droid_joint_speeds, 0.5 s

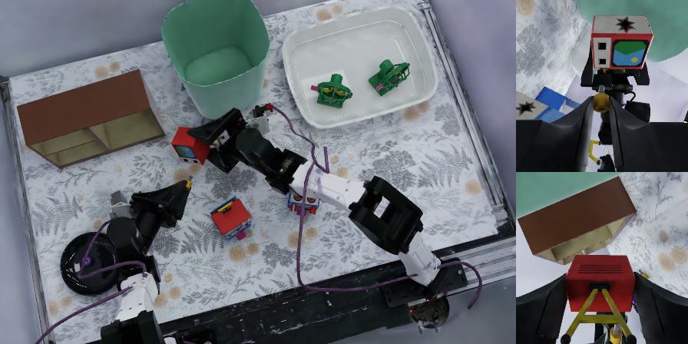R joints 41 123 81 17 2 100, 450 114 131, 72 55 -43, -42 -15 -89, 76. L joints 1 86 25 40 37 -99, 353 185 140, 76 -58 -29, 44 14 89, 17. Camera 57 88 1387, 22 -6 -97, -27 -96 0

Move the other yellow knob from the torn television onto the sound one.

[0.06, -0.12, 0.14, -0.28, 0.08, 0.00, 0.62, 0.39, -0.14, 0.02, -0.31, 0.36, 0.22, 1.00]
